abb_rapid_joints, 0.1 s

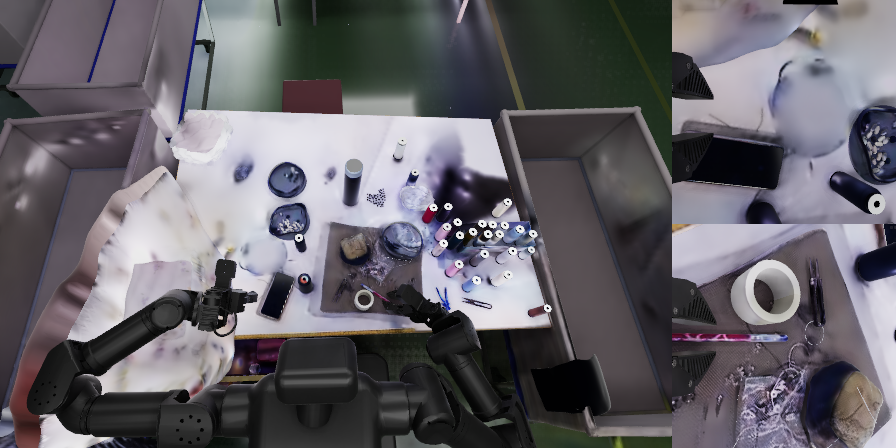R joints 39 -42 -19 -150 -8 59 49, 298 -240 258, 34 46 -82, 80 -59 0, 24. L joints -110 90 -108 -145 151 40 71, 307 229 380, 30 -5 -95, -18 -98 0, 31. Camera 64 -36 1487, 39 -2 -92, -4 -100 1
T_ROB_R: MoveAbsJ [38.6,-42.1,-19.1,-149.8,-8.1,59.0,49.4], vmax, fine, tool0;
T_ROB_R: g_MoveTo 24.4;
T_ROB_L: MoveAbsJ [-110.4,89.8,-108.4,-145.1,151.1,40.5,71.1], vmax, fine, tool0;
T_ROB_L: g_MoveTo 31.2;

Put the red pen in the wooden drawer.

T_ROB_R: MoveAbsJ [38.8,-41.9,-18.2,-148.7,-7.7,57.8,48.7], vmax, fine, tool0;
T_ROB_R: g_MoveTo 23.8;
T_ROB_L: g_MoveTo 31.4;
